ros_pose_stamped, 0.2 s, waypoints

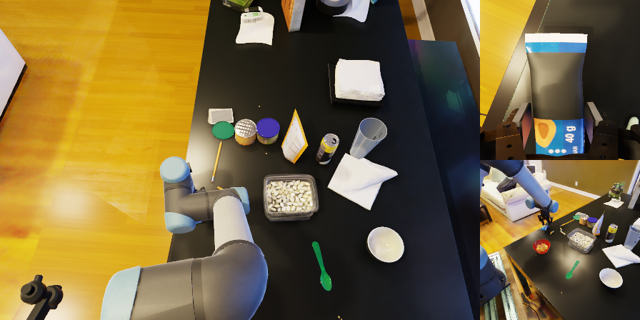R 575 222 43, 0 0 -100, 35 -94 0, 45. Camera 199 46 1116, 46 0 -89, 0 -100 0
pose: {position: {x: 0.5753, y: 0.2222, z: 0.0428}, orientation: {x: -0.984, y: -0.177, z: 0.000, w: 0.001}}
gripper: {position: 0.0449}

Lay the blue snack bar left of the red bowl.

pose: {position: {x: 0.5765, y: 0.2223, z: 0.0597}, orientation: {x: -0.984, y: -0.176, z: -0.003, w: 0.001}}
